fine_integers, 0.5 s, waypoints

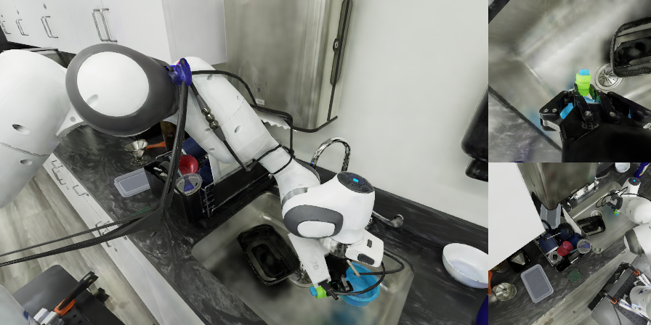R 501 -427 123, 1 0 -100, 71 71 1, 33. Camera 67 -451 742, 72 46 -51, 52 -85 -3
50099,-42691,12325,12041,28983,101,3291

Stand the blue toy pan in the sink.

50341,-42932,11094,12238,28936,169,1
